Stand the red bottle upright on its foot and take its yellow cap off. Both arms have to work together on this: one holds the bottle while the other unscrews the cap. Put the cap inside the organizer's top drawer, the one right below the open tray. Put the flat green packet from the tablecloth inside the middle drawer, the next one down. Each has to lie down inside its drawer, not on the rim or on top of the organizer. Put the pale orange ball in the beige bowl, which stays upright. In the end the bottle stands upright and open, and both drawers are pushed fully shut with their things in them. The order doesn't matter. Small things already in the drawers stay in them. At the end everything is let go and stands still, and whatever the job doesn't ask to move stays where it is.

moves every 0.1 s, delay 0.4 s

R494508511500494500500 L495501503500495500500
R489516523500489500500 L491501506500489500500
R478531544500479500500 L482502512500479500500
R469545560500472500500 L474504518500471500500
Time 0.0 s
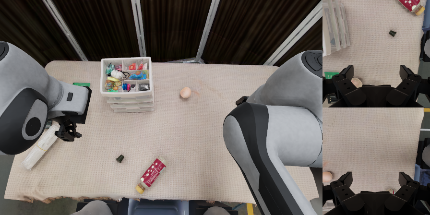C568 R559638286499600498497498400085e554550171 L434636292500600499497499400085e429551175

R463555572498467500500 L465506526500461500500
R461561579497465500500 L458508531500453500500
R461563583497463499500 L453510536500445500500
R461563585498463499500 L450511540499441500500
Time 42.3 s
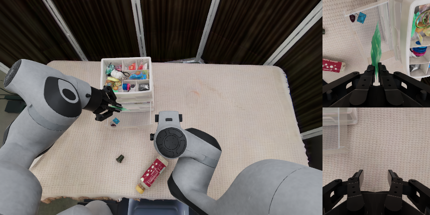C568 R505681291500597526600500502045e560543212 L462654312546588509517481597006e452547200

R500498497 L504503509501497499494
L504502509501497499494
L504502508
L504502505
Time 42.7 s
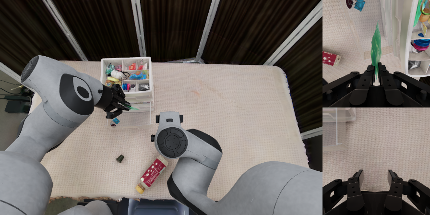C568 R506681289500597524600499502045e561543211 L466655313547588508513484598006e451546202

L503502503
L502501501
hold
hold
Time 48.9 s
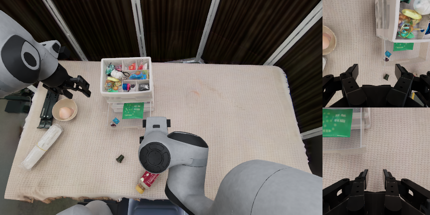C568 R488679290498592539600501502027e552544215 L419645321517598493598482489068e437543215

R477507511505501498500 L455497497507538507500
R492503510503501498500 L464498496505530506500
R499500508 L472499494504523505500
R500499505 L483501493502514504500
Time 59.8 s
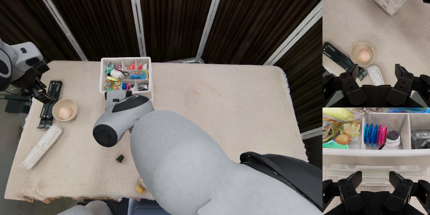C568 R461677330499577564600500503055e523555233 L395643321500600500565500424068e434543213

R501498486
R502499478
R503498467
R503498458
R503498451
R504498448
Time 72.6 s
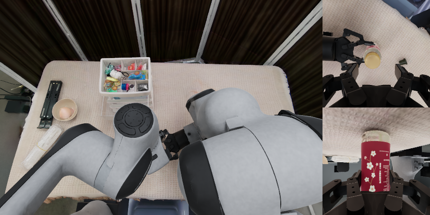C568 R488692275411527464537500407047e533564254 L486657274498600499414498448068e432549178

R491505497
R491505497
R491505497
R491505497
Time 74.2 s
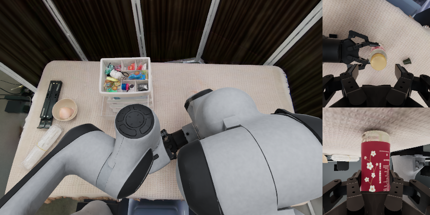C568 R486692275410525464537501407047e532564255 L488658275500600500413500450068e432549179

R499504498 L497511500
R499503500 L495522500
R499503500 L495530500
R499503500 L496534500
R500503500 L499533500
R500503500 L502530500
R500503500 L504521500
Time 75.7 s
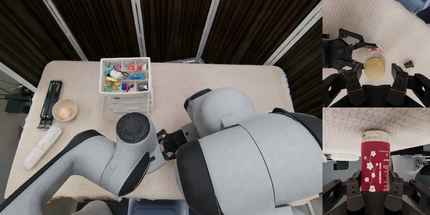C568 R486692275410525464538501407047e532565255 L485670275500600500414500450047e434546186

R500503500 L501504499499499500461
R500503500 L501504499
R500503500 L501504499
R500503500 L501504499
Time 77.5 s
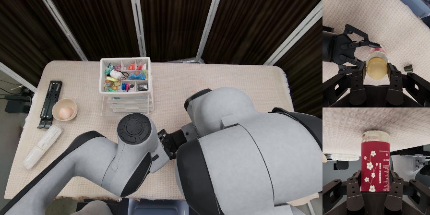C568 R486692275410525464538501407047e532565255 L486670275500600501427501432039e436547185

R499502499 L498502497498436501490
R499502499 L497502496498436501490
R499502499 L497501495498436501490e521511482
R499502499 L496500495498436501490e522512480
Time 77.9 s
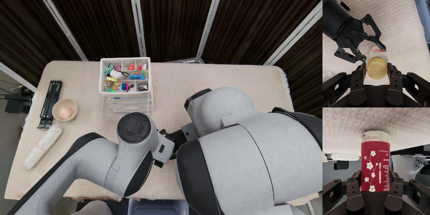C568 R486692275410524464537500407047e532565256 L487670276501600501481501402039e440548183

R499502499 L496500494498436501490
R499502499 L496499494498436502490
R498502499 L496501493497436502490
R498502499 L495502492497439502490
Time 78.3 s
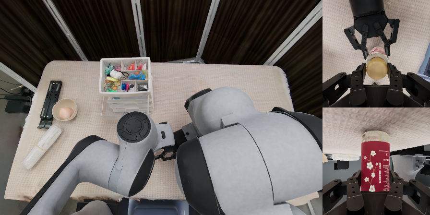C568 R486692275410524464537500407047e532565256 L487670276502600501537501407039e444550180

R498502498 L495504492497443501490
R498501498 L495503492497451501490
R498501498 L495503491497458501490
R498501498 L496503491497467502490
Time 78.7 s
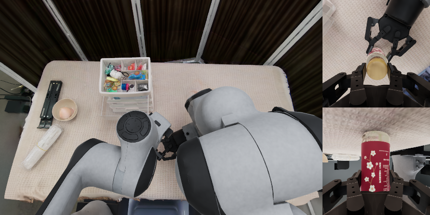C568 R486693276410524464537500407047e532565256 L487669277502600502584500446039e450553175

R498501498 L496503491497475502490
R498501498 L496503491497484502490
R498501498 L496503491496490502490
R498501498 L496492491496494501490
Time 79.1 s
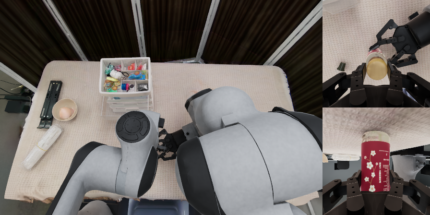C568 R486693276410524464537500407047e532565256 L487669277502600503599499486039e454556172

R498501498 L496481491496496501490
R498502498 L495470493497497501490
R498502499 L494460496498497502490
R499502499500500498538 L483462515502498502490
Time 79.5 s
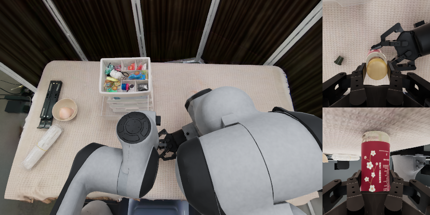C568 R486692276410524464537500407047e532565256 L487668277501600502600499498039e455558170

R499502499500500498538 L471466534506499503490
R499502499500500498538 L457473555508499503490
R499498499499500499530 L447477570510499503490
R510490505499500501521 L445480579511500502490e515482550
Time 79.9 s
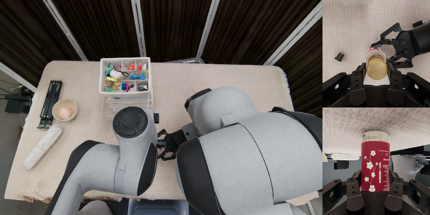C568 R486692275410524464537501407047e532566256 L486663277503600501600497500039e456558170

R523485512499500501511 L447483581510501501490
R539481518 L457485569508501501490
R551476521 L467488557506502501490
R559470519 L483490536504502501490
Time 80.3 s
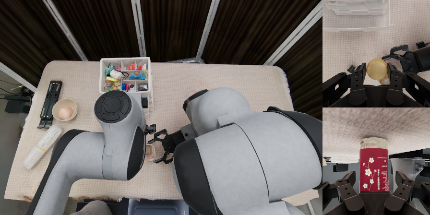C568 R486695275411527464538500407084e532566256 L471657298500599514600499503039e460556177

R562465515498501503500 L494492520502502501490
R555465508498500503500 L499492509501502502490
R547465502498500503500 L499491504501502503490
R529470498499499503500 L498491503501502504490
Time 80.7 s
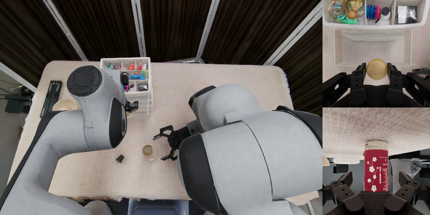C568 R499693281411528464538500407085e536565257 L461655313502598520600498504039e461552189

R516475496499499503500e518487489 L497491503501502504490
R507480494498499503500 L497492502501501503490
R504482493498499503500 L497494501
R503484493498499503500 L497496499
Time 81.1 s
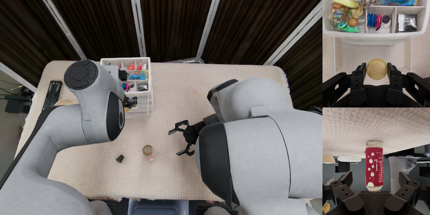C568 R511688284411528465537500407085e540564258 L462655315502598520600497503039e460551192

R504484493498499503500 L497497498
R504485495 L497498498
R503489496 L498500498
R501493497 L498501497
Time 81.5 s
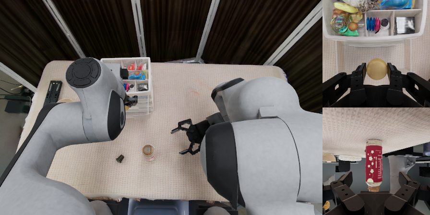C568 R512686283411527464537500407085e543563257 L462654316500598521600500501039e460551192

R500497497 L499501497
R499500498 L499501497
R499502499 L500501498
R499503500
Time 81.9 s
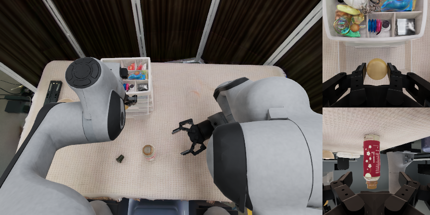C568 R513683283410525464537500407085e544562256 L461653316499598521600500502039e461551191

R500503501
R500503501
R500503501
R500503501
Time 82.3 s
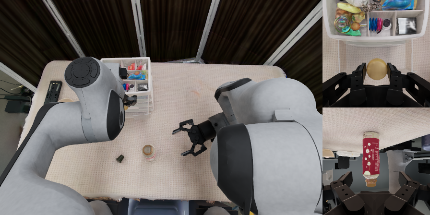C568 R512682282410525464537500407085e545561255 L461653315500598520600500502039e461551192

R500503501
R500503501
R500503501 L499514503
R500503501 L498529507
R500503501 L498542512
R500503501 L499552517
R500503501 L501547516
R500502501 L504539514501500497490
R500502501 L506530512502500497490
L506525510502500497490
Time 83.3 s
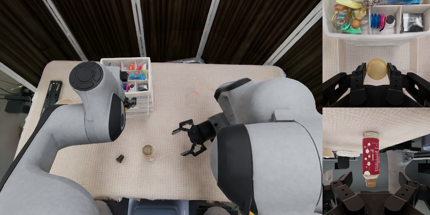C568 R512682282410525464537500407085e545561255 L459661316497598520600502502039e460550197

L506517508502500498490
L506511507502500498490
L505506507503500498519
L505503508503500498519
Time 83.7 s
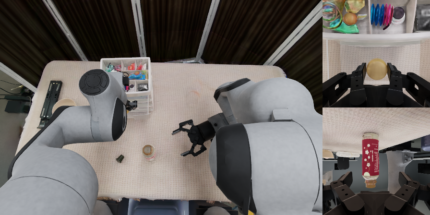C568 R512683282410525463538500407085e544561255 L459671318498598519600502502039e456547207

L504502507503500499519
L504502507503500499513
L504503505
L503502503
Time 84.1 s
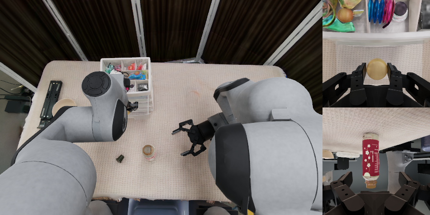C568 R512683282411525463538500407085e544562255 L459673318498598518600501502050e455547211

L501502502
hold
hold
hold
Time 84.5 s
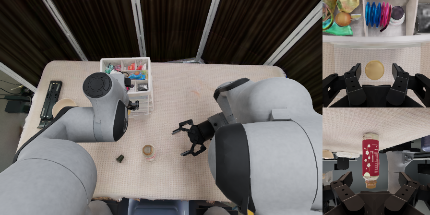C568 R513683282410525463538500407085e544562255 L460673319499598521600500502058e454547212

hold
hold
hold
hold
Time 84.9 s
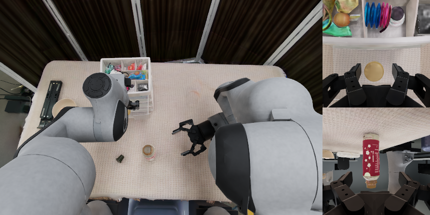C568 R513683282410525464537500407085e544562255 L460674319500598521600500502058e454546212

L500482497
L500465495
L501444487500500500527
L502427479499500500527
L505445454499501500524
L507469430498502500515
L507507433498502500507
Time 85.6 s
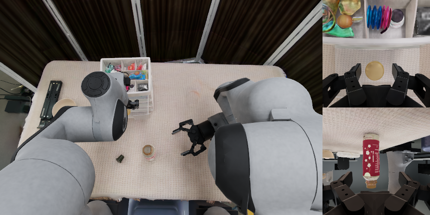C568 R513683282410526464537500407085e544562255 L460669319500598520600500503061e455547206

L502535444
L497545469
L497546490
L500532509500502497500
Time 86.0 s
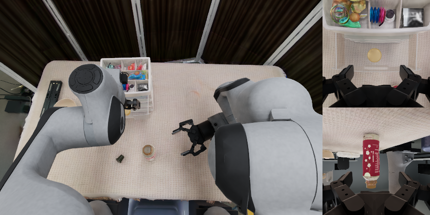C568 R513683282410526464538500407085e544562255 L462660305498598518600501504085e460552189

L503520521499502496500
L505510530501502495500
L506504536503503496500
L506502544509503497500
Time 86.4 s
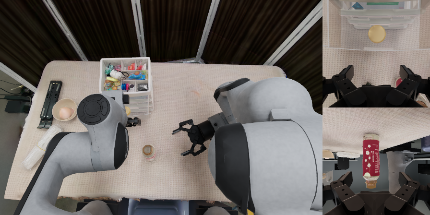C568 R513683282410525464537500407085e544562255 L459671300495598518600504505085e460552188

L506502549515503498500
L506502548516503498500
L506503544516502498500
L506502534510501497500
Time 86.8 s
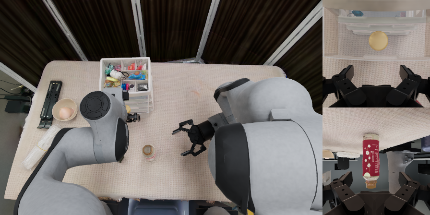C568 R513683282410525464537500407085e544562255 L459673310496597525600503504085e459549199

L506502526506501496500
L506501521502500496500
L505499519501500497500
L504499518
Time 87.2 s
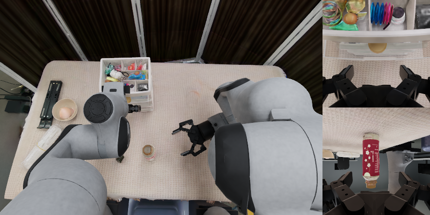C568 R513683282410525464537500407085e544562255 L459673321496592539600503503085e457547209

L503498518
L503499513
L503499509
L503499505
